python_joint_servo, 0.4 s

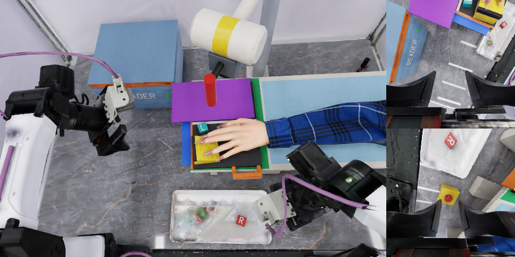R joints 37 66 49 -62 -16 -77, 154 -170 103, -2 33 -94, 91 41 12, 45. L joints 7 82 81 -73 37 67, 288 263 207, 27 -57 -77, -90 -43 0, 79. Camera -4 4 835, 43 11 -89, 6 -99 -10
right.servo_j([0.640, 1.154, 0.855, -1.090, -0.280, -1.342])
right.gripper.move(0.045)
left.servo_j([0.124, 1.439, 1.406, -1.274, 0.644, 1.169])
left.gripper.move(0.079)

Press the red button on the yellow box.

right.servo_j([0.628, 1.286, 0.900, -1.168, -0.168, -1.467])
right.gripper.move(0.044)
left.gripper.move(0.080)
